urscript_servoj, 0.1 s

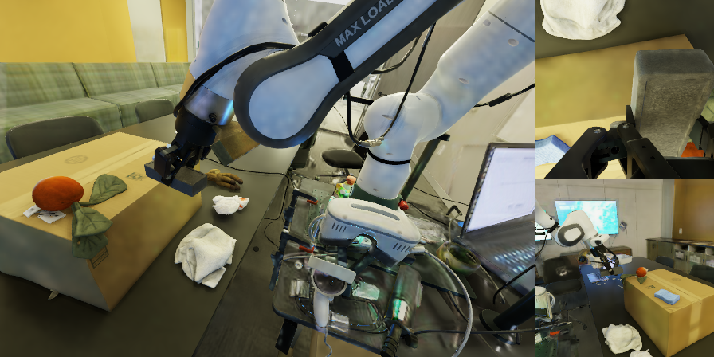R joints 135 27 -96 -148 35 162 18, 454 250 375, 41 0 -91, 12 99 6, 46. Camera 198 564 625, 17 -84 -52, -95 -28 15
servoj([2.3515, 0.4779, -1.6784, -2.5908, 0.6059, 2.8349, 0.3107])
rq_move(116)

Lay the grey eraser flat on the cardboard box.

servoj([2.1875, 0.3603, -1.6145, -2.5057, 0.5152, 2.8550, 0.1813])
rq_move(236)
